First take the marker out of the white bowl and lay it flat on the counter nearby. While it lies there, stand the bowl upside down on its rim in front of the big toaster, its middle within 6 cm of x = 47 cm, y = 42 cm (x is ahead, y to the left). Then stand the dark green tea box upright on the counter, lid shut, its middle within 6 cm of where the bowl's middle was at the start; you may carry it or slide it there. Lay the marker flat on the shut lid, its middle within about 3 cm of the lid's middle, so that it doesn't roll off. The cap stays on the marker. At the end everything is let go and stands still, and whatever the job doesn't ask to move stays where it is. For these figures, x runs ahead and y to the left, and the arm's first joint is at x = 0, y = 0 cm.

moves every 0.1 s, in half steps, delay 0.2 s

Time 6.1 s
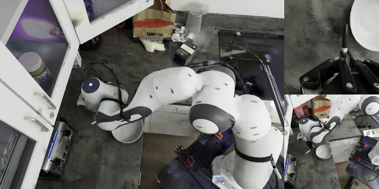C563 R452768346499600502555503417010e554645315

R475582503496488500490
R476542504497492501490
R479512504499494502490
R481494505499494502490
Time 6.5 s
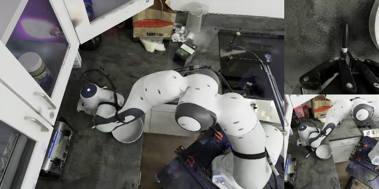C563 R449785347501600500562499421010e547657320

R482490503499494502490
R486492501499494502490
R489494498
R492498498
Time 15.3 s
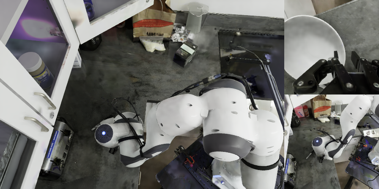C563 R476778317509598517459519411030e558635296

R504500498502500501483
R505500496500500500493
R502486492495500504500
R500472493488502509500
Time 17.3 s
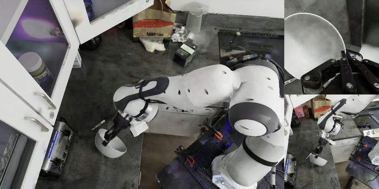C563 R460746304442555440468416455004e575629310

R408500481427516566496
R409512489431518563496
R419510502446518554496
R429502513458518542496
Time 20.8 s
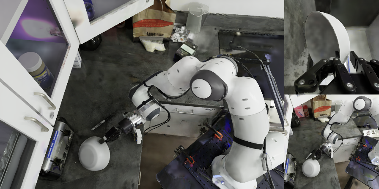C563 R453763310421499439501400500034e566661343

R524544491539492449529
R523554493541494448528
R525560497541496448519
R533558508541496448515
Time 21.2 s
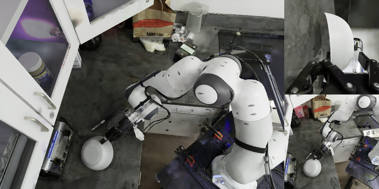C563 R454769310425525439481403484068e565652335

R539554517540498450506
R554536535539500451500
R566518550536502452500
R587476569525514459500
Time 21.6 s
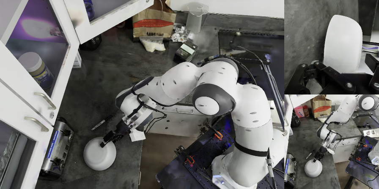C563 R456779309434551445460414467088e561647327

R601436583515526464500
R625404602506538466500
R642384613502546466500
R655386626500554465500
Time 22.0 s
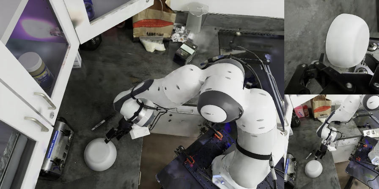C563 R464778318441567454443426464088e564640320

R660396633498558466500
R659420639496560465500
R653440645493560465500
R645460650493562465500
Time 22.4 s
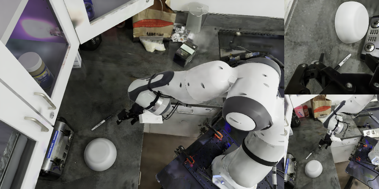C563 R482764338442575469426436482088e577628311

R639472653492562467500
R632480656492562467500
R627482660492562467500
R622480664494562468500
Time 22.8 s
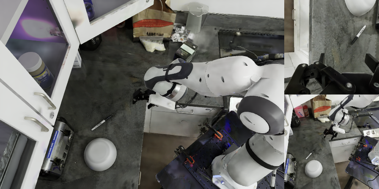C563 R502759361448583481415449509088e586623307

R616478670495564469500
R613476672495564469500
R610480673494562468500
R609486675493562470500
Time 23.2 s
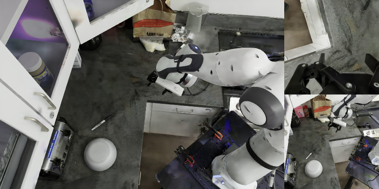C563 R522757384458590492415464538088e590623310

R608490676490562470500
R609494679490562470500
R609494682491562469500
R610494684491562469500
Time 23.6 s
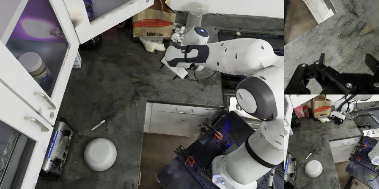C563 R539755407471596500426478564088e591626316

R609492686492562467500
R612498686492560467500
R616504686492558467500
R620530672493546473500
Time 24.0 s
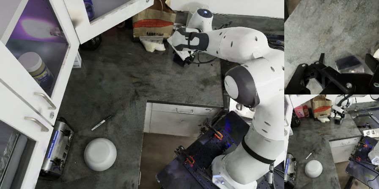C563 R557753431484599502447490584088e588632327

R627552660496536476500
R622572633499522483500
R616582613498512487500
R584566584501506491500
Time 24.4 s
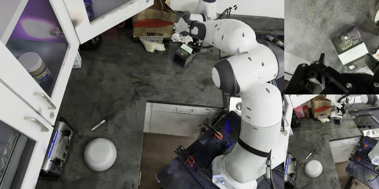C563 R575757452495600500467499594088e586645341

R556544565
R523516547
R502496534
R493486526
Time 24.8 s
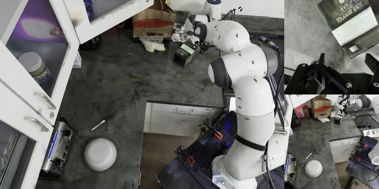C563 R590769461500600499472501596088e588657351

R492484521
R494484517
R497490512
R499496509
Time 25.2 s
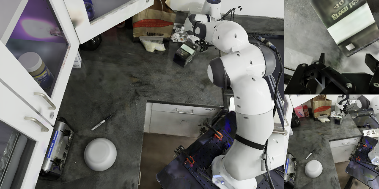C563 R590770463501600499471501596088e589659352

R502500504
R503502502
hold
hold
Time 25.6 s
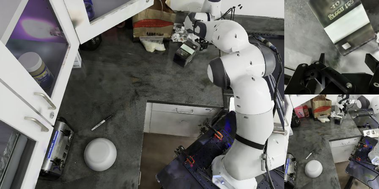C563 R589768465500600500471500596088e589659353

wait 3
R497514501
R493528503
R490552508
R488570516
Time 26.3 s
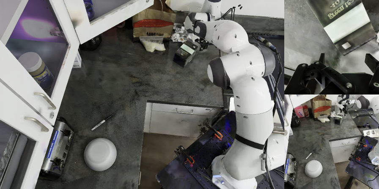C563 R590769465500600500471500596088e589660353

R478562517
R470548519
R462526512504498500500
R456510506
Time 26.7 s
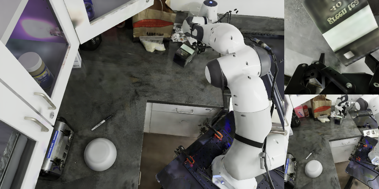C563 R588776465500600498470502595088e588664355

R452500494
R448498482505502499500
R438498467505508496500
R431500451505514496500
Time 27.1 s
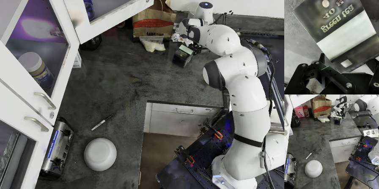C563 R581779465499600498468502595088e586667355

R419496434504516498500
R410492421504518498500
R400488415504516498500
R394486412504512498500
